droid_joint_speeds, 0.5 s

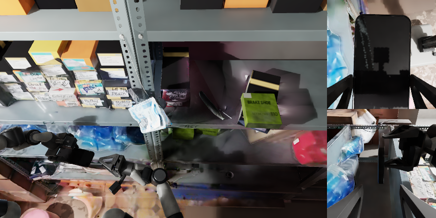R joints 16 61 10 -138 -29 -53 -9, 379 -60 -94, 20 98 -1, 0 1 100, 47. L joints 8 139 50 -141 86 13 -53, 402 77 -81, -8 -45 -89, -99 15 1, 72. Torso joints 640. Base. Camera 22 -372 816, 57 7 -82, 7 -100 -4

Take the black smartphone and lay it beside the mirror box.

[0.01, -0.06, 0.02, 0.01, 0.02, -0.03, -0.06, 0.47, 0.07, 0.03, 0.04, -0.01, 0.00, 0.00, 0.06, 0.66, 0.000, 0.000, 0.000, 0.000]
